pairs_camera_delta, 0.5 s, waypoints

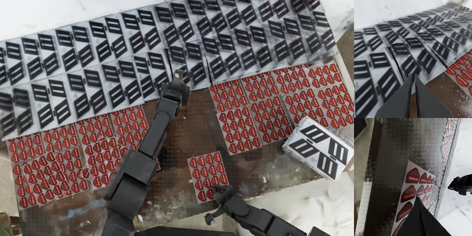R 131 242 1348, -51 -40 76, -39 -68 -62, 0. L 14 -131 1406, 26 -58 77, 95 29 -9, 6. Camera 1373, 0 -28 -96

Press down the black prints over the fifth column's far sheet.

R: position x=+2 y=-13 z=+3 rotation rx=+0.9 ry=+0.6 rz=+0.6 | L: position x=-2 y=+2 z=+4 rotation rx=-1.2 ry=-0.9 rz=+0.0 grip=-4
